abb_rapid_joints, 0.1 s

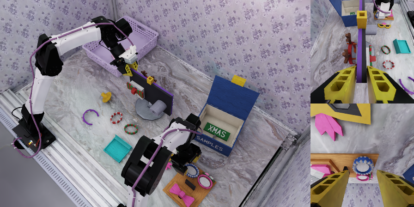R joints 9 104 68 -56 19 -82, 312 -313 42, 0 -33 -94, 100 0 0, 58. L joints -11 126 121 -75 44 74, 431 113 175, 1 -70 -71, -100 -3 2, 18. Camera -68 -481 1057, 42 38 -82, 67 -74 -1
T_ROB_R: MoveAbsJ [8.8,104.1,67.8,-56.2,19.0,-81.6], vmax, fine, tool0;
T_ROB_R: g_MoveTo 57.8;
T_ROB_L: MoveAbsJ [-11.1,125.7,120.5,-74.9,44.2,74.0], vmax, fine, tool0;
T_ROB_L: g_MoveTo 18.2;

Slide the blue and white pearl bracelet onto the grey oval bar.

T_ROB_R: MoveAbsJ [8.5,104.3,67.8,-55.9,19.2,-81.7], vmax, fine, tool0;
T_ROB_R: g_MoveTo 58.7;
T_ROB_L: g_MoveTo 17.9;
